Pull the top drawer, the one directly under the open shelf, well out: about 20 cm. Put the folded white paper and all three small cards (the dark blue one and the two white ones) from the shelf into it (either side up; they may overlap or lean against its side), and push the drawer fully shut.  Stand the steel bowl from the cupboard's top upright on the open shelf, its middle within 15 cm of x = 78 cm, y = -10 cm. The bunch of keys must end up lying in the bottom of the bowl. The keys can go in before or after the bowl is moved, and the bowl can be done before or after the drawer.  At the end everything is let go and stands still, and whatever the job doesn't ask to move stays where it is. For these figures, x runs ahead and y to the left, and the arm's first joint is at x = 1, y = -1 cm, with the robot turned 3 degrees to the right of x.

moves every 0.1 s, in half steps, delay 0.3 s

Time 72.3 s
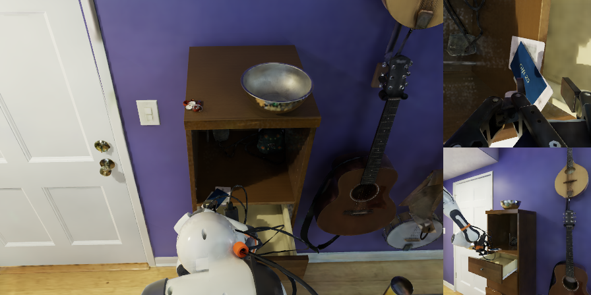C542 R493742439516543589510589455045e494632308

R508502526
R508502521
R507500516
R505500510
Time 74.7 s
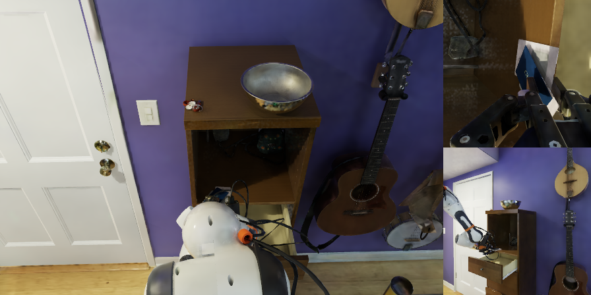C542 R494743446516542589510589456018e495633314

R502460504496500500492
R507474485493500500500
R510468476494500499500
R523466451
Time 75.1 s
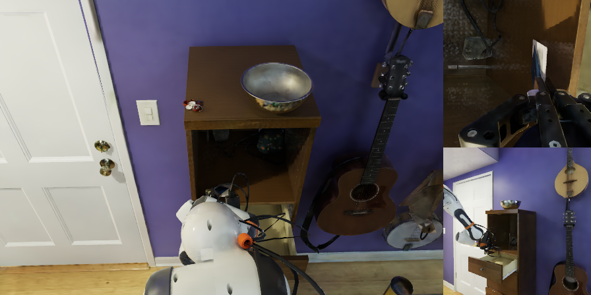C542 R494736448516540590509591459003e495633311

R536466428
R537474427
R543480414
R544484405
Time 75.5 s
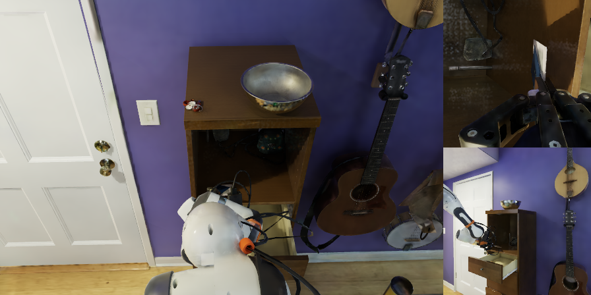C542 R496733447515542590509590457003e495632308

R540486407e514506399
R545492410499510506497e514508403
R548496417498518508497
R553506432494530510497
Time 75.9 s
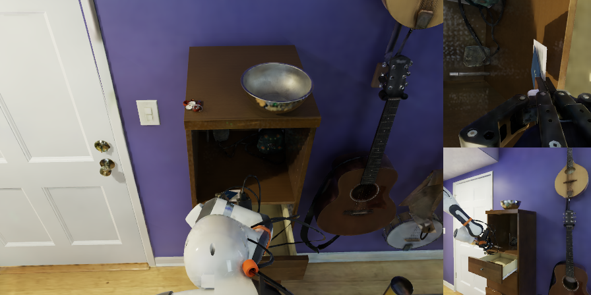C542 R502731439516542589511589456003e495632300

R556514445492540514497
R561520457489546514497
R564524464486548515497
R559536472486548515497
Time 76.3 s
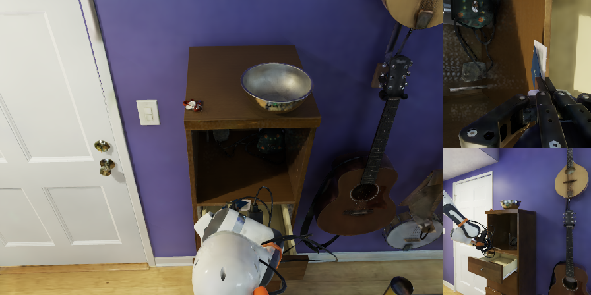C542 R511732429522544587502589454003e496633291

R556548480486548515497
R550562491483550516497
R549574497483550516497
R547580503483550516497
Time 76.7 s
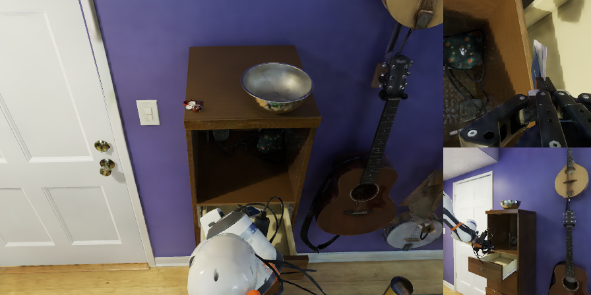C542 R520735426538550578482586453003e493633292

R543574510485546514497
R532556512488534512497
R524550515489526510497
R521542512490522508497
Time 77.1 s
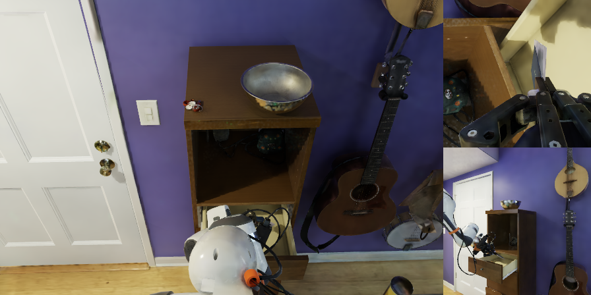C542 R526743424550557565465582455003e493632298

R519536511491520506497
R514530511493516508497
R509526508495512504497
R506522506496508502497
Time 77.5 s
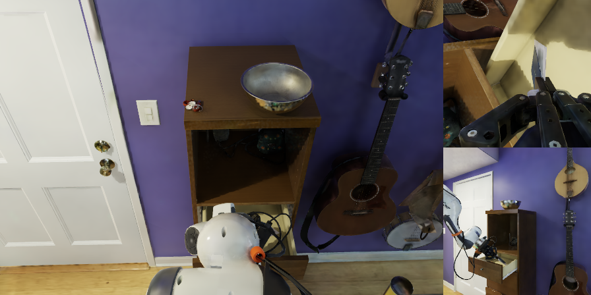C542 R531751425557563553453578458003e496632309

R502520504496506502497
R501520503
R498518503
R500514504
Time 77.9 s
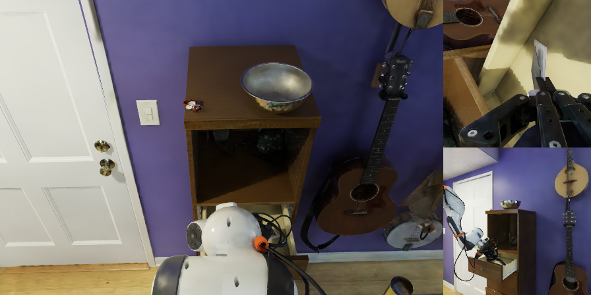C542 R532756426559565549451576458003e498633314

R500506504
R500502504
R500498504
R500496504
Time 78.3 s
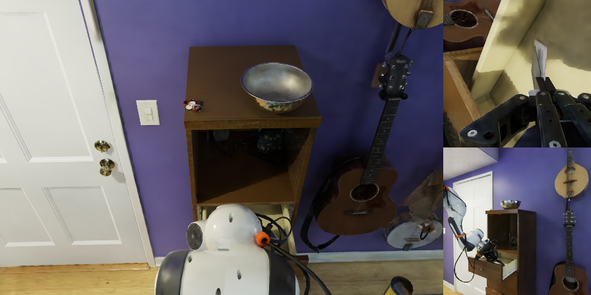C542 R532758426559566547450575458003e499633316

R500496504
R500496504
hold
hold
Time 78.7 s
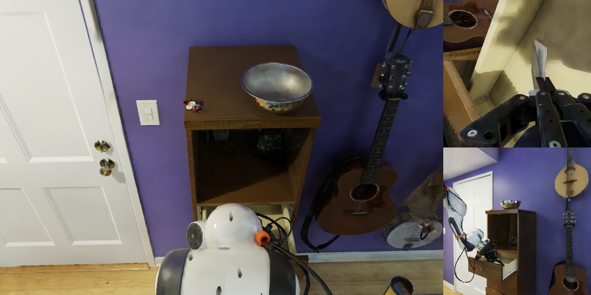C542 R532759426559566547449575458003e499633317

hold
hold
hold
R499502497500502500522
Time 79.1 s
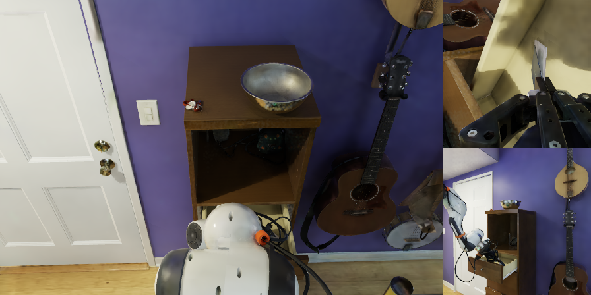C542 R532758427559565548449576459003e499633317

R499502497500500500522
R498500499500500500520
R498500499500500500511
hold
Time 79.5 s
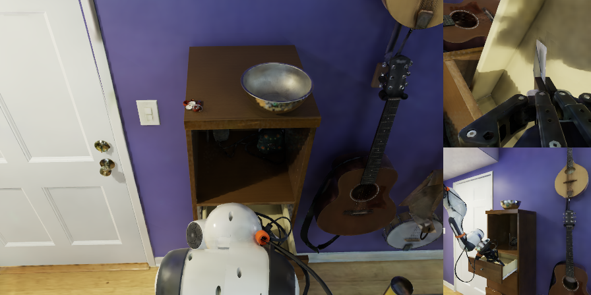C542 R532758427559566547449576459009e499633317

hold
hold
hold
hold
